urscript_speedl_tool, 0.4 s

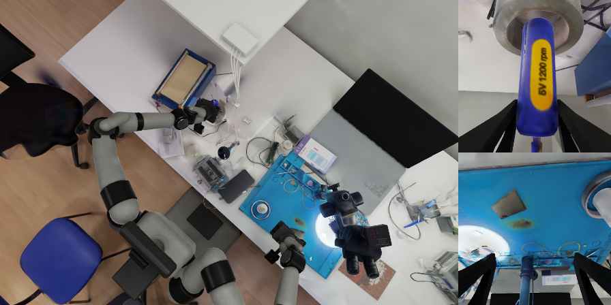R 234 1274 -54, 21 95 23, -74 0 67, 79. L -68 1293 492, 34 74 58, -87 0 50, 40. Camera 1433, 0 98 21, 100 0 0

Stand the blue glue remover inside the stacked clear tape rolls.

speedl(in_tool([0.000, 0.000, 0.000, 0.00, 0.00, 0.00]), a=5) # right
rq_move(29) # right
speedl(in_tool([0.040, 0.000, 0.038, 0.00, 0.00, 0.00]), a=5) # left
rq_move(162) # left
